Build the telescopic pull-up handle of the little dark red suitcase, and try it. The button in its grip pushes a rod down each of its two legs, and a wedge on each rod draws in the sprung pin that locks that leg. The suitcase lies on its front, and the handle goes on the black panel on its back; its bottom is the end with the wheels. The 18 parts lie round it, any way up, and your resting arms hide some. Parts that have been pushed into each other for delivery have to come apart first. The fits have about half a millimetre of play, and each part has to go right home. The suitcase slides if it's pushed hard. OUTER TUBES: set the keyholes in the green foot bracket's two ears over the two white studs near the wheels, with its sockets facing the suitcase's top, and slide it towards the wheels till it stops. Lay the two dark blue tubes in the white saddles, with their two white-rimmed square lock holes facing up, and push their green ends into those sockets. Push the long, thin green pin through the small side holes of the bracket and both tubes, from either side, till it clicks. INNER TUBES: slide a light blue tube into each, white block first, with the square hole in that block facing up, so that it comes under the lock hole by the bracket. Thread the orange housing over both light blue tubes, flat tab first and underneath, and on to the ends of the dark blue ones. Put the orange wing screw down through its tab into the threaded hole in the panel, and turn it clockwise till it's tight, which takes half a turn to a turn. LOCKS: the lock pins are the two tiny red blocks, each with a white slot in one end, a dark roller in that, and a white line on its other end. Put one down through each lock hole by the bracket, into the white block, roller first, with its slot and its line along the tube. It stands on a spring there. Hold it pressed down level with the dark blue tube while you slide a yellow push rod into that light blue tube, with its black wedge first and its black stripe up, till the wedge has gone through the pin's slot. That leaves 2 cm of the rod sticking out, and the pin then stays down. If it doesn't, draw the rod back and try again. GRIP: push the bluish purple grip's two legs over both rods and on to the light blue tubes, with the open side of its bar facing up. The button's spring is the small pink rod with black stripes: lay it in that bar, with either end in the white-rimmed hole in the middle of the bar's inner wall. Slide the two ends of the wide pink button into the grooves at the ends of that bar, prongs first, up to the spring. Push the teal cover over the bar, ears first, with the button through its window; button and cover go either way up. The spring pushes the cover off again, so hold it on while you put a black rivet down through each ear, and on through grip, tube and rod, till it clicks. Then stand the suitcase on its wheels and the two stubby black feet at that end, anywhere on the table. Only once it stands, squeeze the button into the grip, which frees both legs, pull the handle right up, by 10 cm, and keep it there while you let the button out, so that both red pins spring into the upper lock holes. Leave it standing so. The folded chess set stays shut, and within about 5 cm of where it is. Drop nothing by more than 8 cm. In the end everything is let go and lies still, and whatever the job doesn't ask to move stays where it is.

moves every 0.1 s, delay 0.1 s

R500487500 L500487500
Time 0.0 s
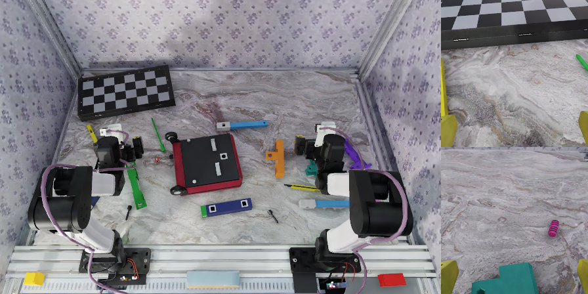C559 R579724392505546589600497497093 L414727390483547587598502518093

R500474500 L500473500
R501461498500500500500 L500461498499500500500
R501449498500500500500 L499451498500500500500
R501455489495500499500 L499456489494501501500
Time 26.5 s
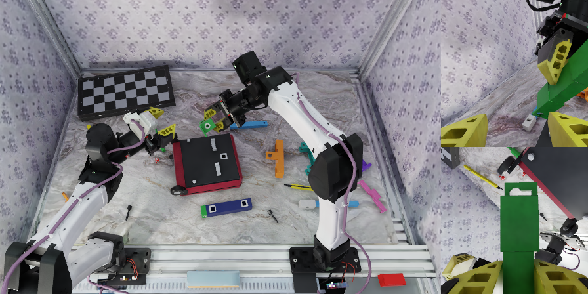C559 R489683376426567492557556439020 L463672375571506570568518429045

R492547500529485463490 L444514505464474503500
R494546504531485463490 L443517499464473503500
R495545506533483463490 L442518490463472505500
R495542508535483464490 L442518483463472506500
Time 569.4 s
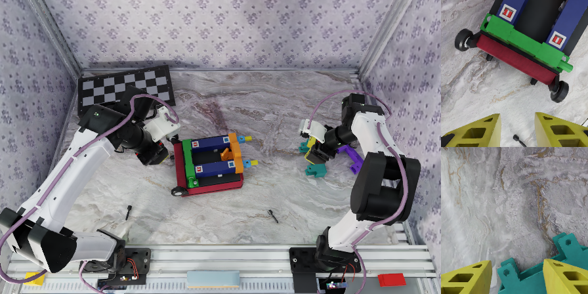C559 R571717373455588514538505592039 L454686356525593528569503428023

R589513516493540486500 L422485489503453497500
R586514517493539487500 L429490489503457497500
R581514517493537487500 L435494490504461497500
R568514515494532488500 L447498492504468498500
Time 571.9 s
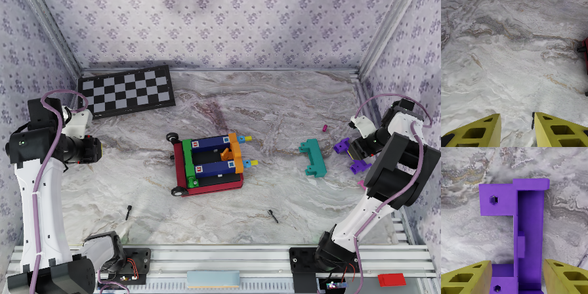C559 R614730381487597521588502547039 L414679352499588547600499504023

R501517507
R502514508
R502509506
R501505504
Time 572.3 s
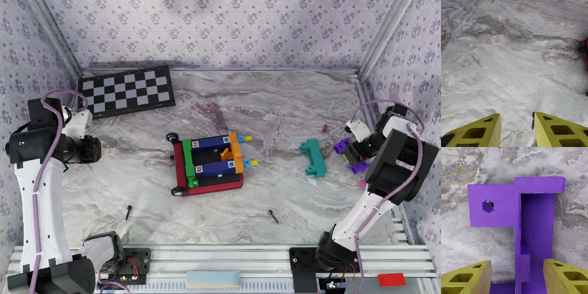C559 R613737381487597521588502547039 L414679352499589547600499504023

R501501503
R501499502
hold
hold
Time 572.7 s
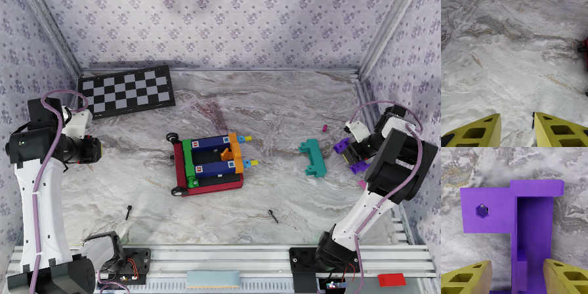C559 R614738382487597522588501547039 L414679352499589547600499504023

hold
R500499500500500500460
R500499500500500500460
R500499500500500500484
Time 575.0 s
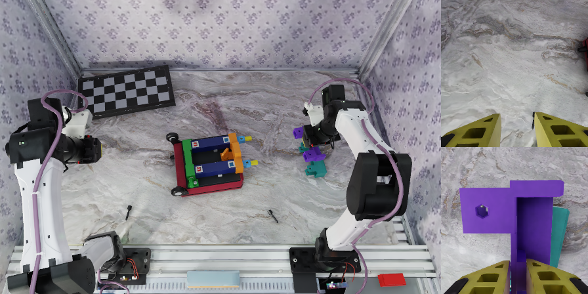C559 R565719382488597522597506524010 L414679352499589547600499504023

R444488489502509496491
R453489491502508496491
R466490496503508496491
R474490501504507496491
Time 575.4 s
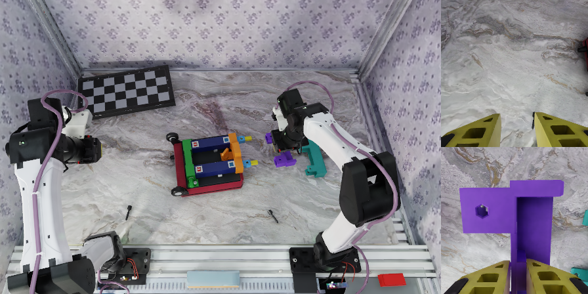C559 R545719376492597521597503523010 L414679352499589546600499504023

R482493505504506497491
R486497505503505498491
R489499505502504498491
R488499506503504498491
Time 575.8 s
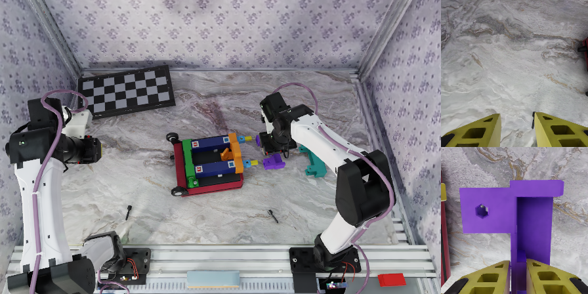C559 R539719375494598521598502520010 L414680352499589546600499504023

R492497508504503499491
R496494510504502499491
R500492511505502499491
R500492512505502499491
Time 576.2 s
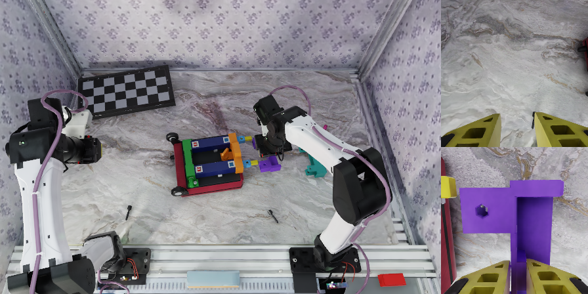C559 R537720374495598520598501519010 L414680352499589546600499504023

R500492511505501500491
R499492511505501500491
R499493510504501500491
R499494509503501500491
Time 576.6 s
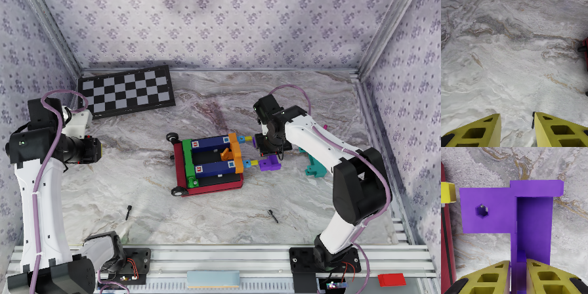C559 R537719376496597522598500518010 L414680352499589546600499504023

R500497506
R500500502
R501502500
R501502499
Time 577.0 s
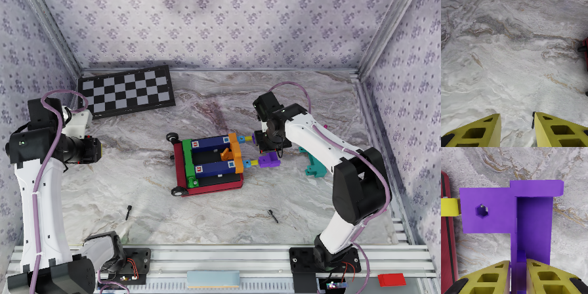C559 R536718377496597524598500518010 L414680352499589546600499504023

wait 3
R496501499
R492501498
R488501498
R485499498
R484497499
R482497497
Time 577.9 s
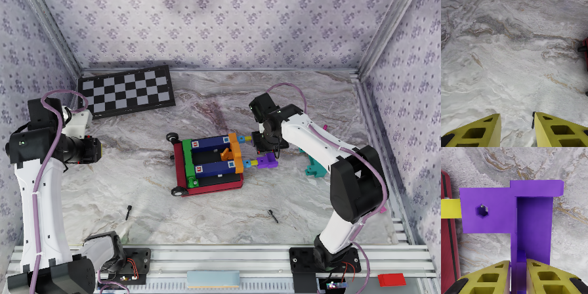C559 R535719377497597524599499516010 L414680352499589546600499504023

R485498496
R491499497
R497499498
R498498498
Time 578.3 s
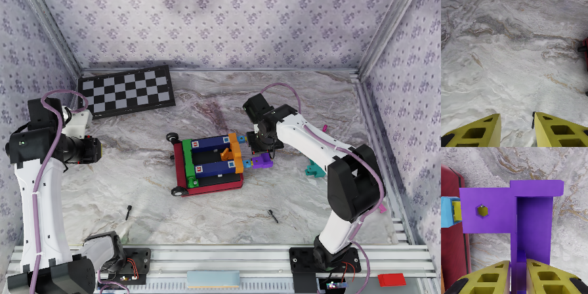C559 R531719377496597525599500517010 L414680352499589546600499504023

R498498498
R498498498
R498499498
R499499498
R499500497
R500500497
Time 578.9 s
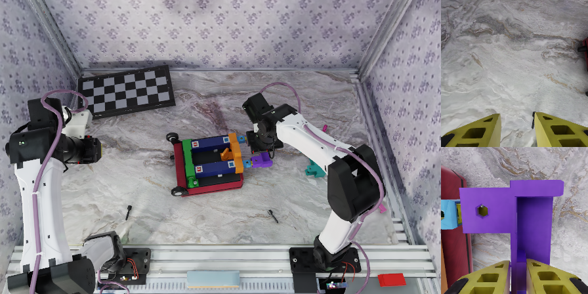C559 R530718377496597525599500517010 L414680352499589546600499504023

R500501497
R500501498
hold
hold
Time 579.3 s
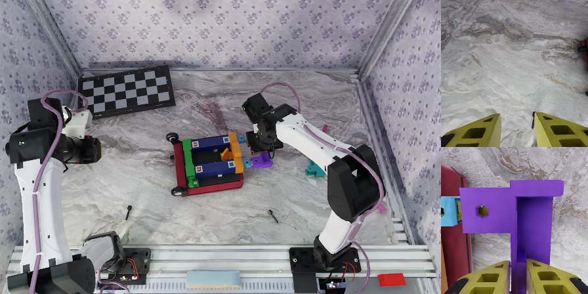C559 R530718376496597524598500517010 L414680352499589546600499504023

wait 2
R498499500501500500491
R497498499
R496498499
R496498500
R496499501
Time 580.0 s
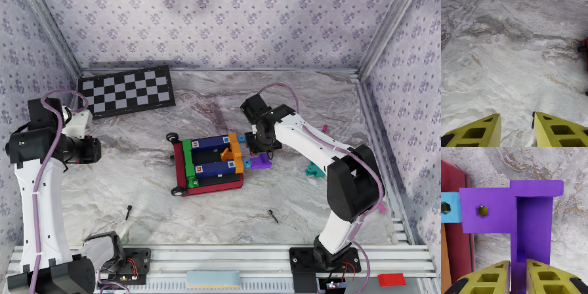C559 R529718376496597524598500518010 L414680352499589546600499504023

R496499501
R496500500
R496500500
R498500500
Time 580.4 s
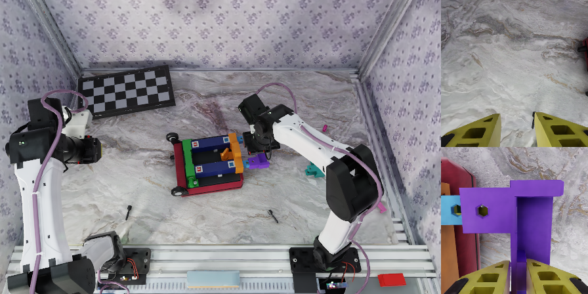C559 R527718376495597525598500518010 L414680352499589546600499504023

hold
hold
hold
hold
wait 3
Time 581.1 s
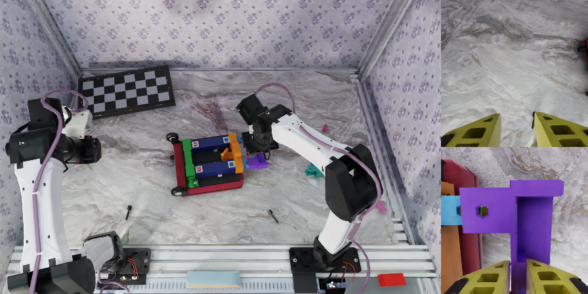C559 R527718376496597525598500518010 L414680352499589546600499504023

hold
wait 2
R498500500
R495500499
R493500499501500499491
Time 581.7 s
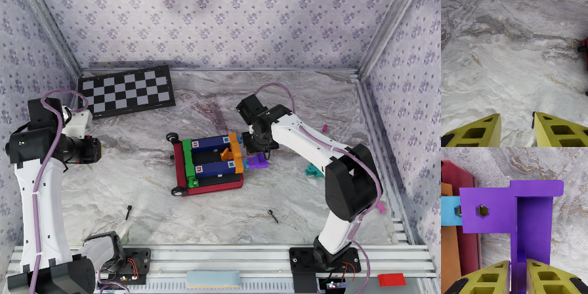C559 R527718376496597525598499517010 L414680352499589546600499504023

R492500499
R493501499
R494501499
R493501499
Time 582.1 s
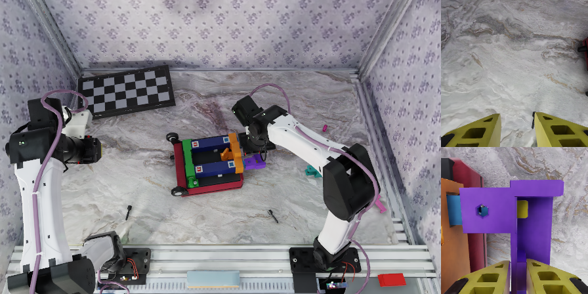C559 R525718375497597526598498518010 L414680352499589546600499504023

R492501499
R494501499
R496501500
R496501500
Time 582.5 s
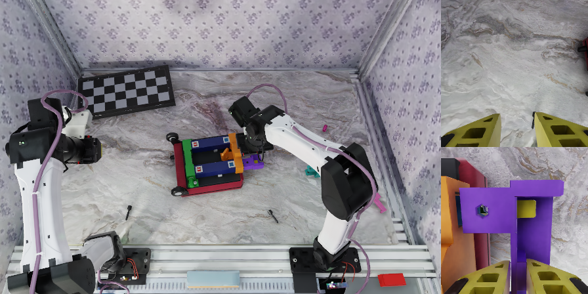C559 R524718375498597526598497517010 L414680352499589546600499504023

R496501500
R496501500
R496501500
R496501500
R497501500
R497501500
R497501500
R497501500
R497501500
R497501500
R497501500500499501514
R497501500500499501510
R497501500500499501508
R498500500
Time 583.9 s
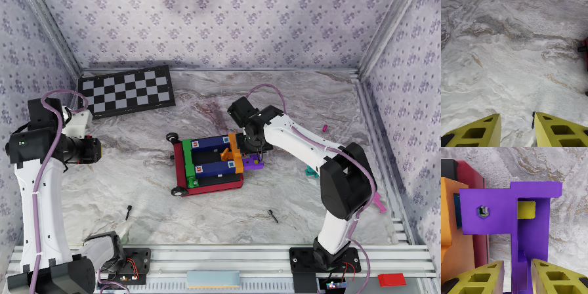C559 R524718375499596526598496517020 L414680352499589546600499504023

R498500500
R498500500
R498486497
R498471495
R511464500501503502522
R524461506503506502522
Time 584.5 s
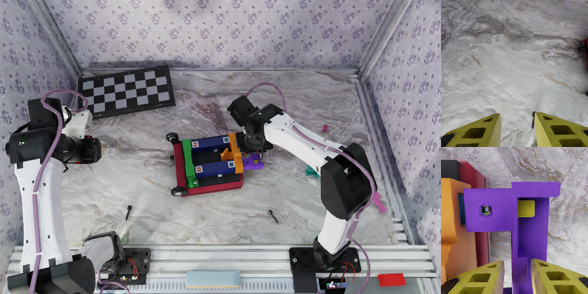C559 R524715375501597526599495516029 L414680352499589546600499504023

R545469516505511504513
R563471525509515504500
R585478533511520501500
R593490533511521498500
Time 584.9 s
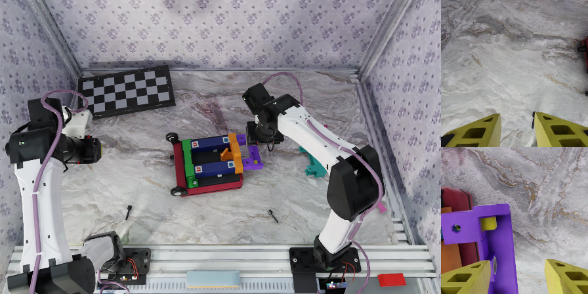C559 R534710381497596529600502505042 L414680352499589546600499504023

R590502530510519497500
R587508530511517496500
R585511531512517495500
R583514533512517494500
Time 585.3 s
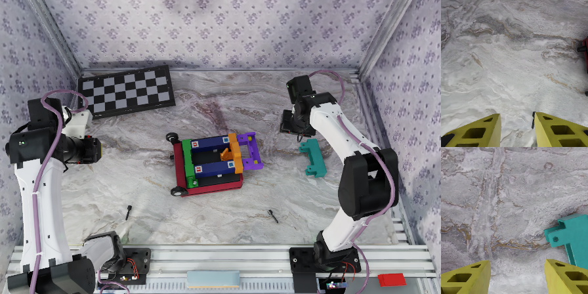C559 R561713392504593536598503480042 L414680352499589546600499504023

R576519531511516493500
R572526529508515493500
R560529521505512492500
R552526517504510492500
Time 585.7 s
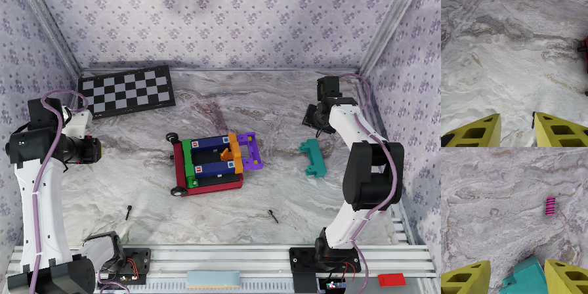C559 R582720403512589543593505464042 L414680352499589546600499504023

R537523511503506492500
R528521507502504493500
R523514501500503493500
R521508497499503493500
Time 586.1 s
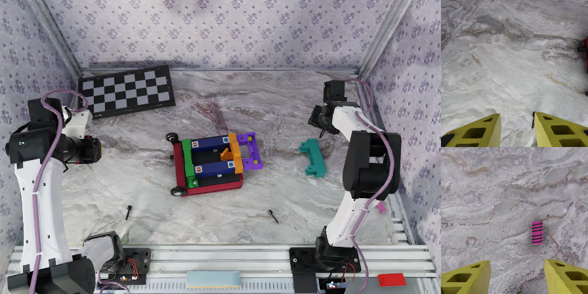C559 R588727408514588546592506460042 L414680352499589546600499504023

R520503495499503493500
R520502493499504493500
R520503491498504494500
R520504490497504494500
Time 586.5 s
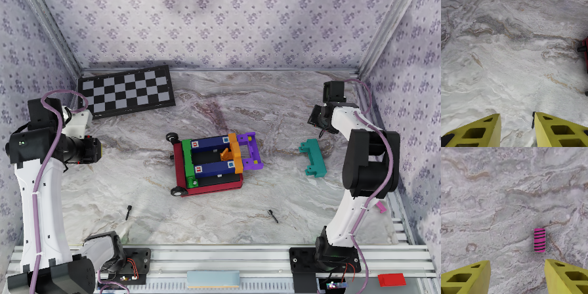C559 R589728409515587548591506460042 L414680352499589546600499504023

R517502491497503494500
R512500494498502495500
R505500496499501497500
R501500497
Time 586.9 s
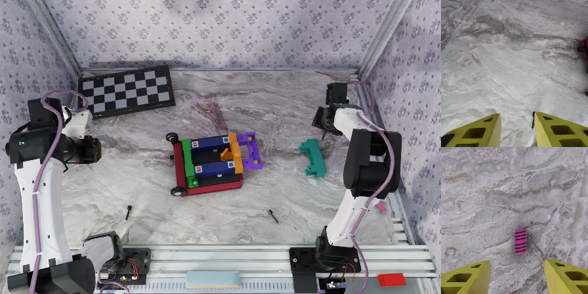C559 R593729408520587546591501458042 L414680352499589546600499504023

R500499498
R499497500
R499497500
R499497500
R499497500
R499497500
R499497500
R499497500
R499497500
R500507504
R502517507
R502522509
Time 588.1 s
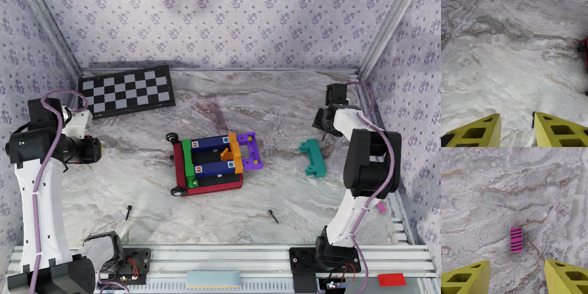C559 R593730407521587545590500457042 L414680352499589546600499504023

R503526510
R504531509
R504531508
R503525506
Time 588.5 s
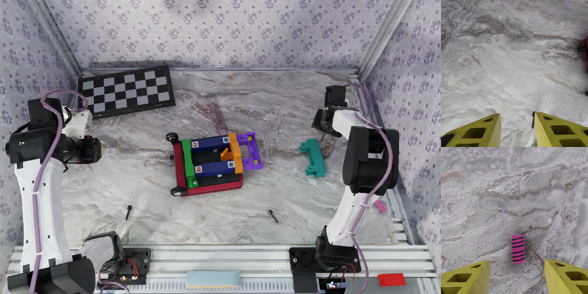C559 R594734409522586546590500457042 L414680352499589546600499504023

R501519505
R500515504
R500514503
R500514502
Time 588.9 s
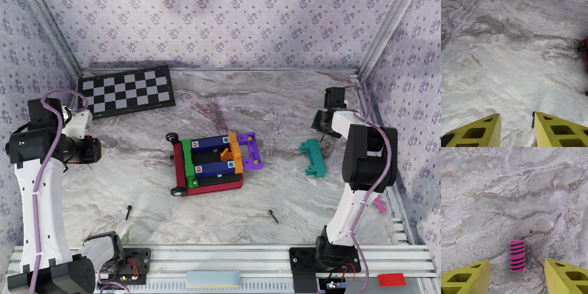C559 R594735410522586546590501457042 L414680352499589546600499504023

R500515502
R500513501
R500508501
R500502501
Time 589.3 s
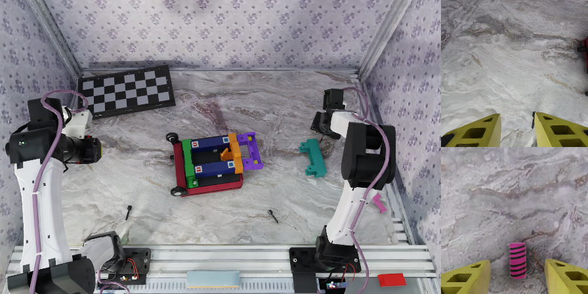C559 R595739410522587545590500457042 L414680352499589546600499504023

hold
hold
hold
R499500500500499501460
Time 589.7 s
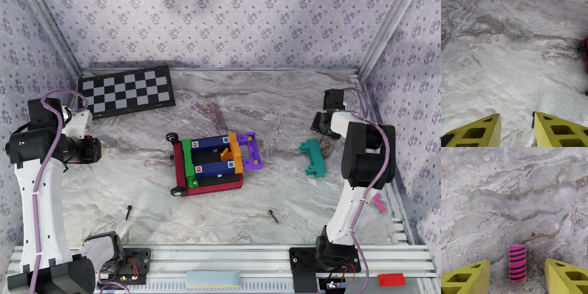C559 R595739410521586545590500457042 L414680352499589546600499504023

R499500500500499500460
R500500500500499500481
R500500500500500500490
R500500500500500500490
